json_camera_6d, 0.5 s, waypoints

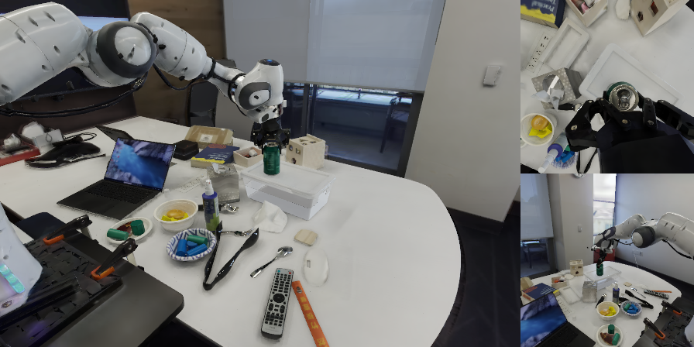R 44 -84 1105, 4 76 65, 100 -1 -5, 65. Camera 614, -2 -90 -43
{"arm": {"position": [0.044, -0.084, 1.105], "rotation": [0.030, -0.654, 0.756, 0.999, -0.012, -0.049], "gripper": 0.065}}

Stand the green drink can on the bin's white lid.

{"arm": {"position": [0.039, -0.080, 1.106], "rotation": [0.023, -0.650, 0.760, 0.999, -0.005, -0.035], "gripper": 0.088}}
